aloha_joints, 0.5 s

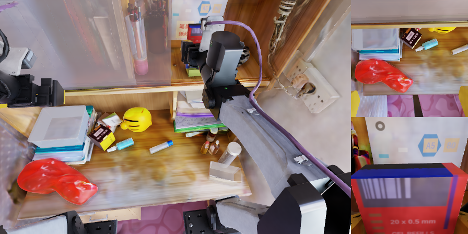R joints 6 74 59 13 5 -1, 435 -178 542, 100 1 -2, 1 -100 1, 68. L joints 12 77 98 -84 5 10, 274 254 489, 47 1 -88, 2 -100 0, 93. Camera -40 -34 807, 60 -11 -79, -11 -99 6
[0.217, 1.338, 1.714, -1.458, 0.095, 0.178, 1.00, 0.101, 1.288, 1.031, 0.234, 0.096, -0.009, 0.73]

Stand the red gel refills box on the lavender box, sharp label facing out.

[0.217, 1.338, 1.714, -1.458, 0.095, 0.178, 1.00, 0.101, 1.289, 1.018, 0.244, 0.096, -0.008, 1.00]
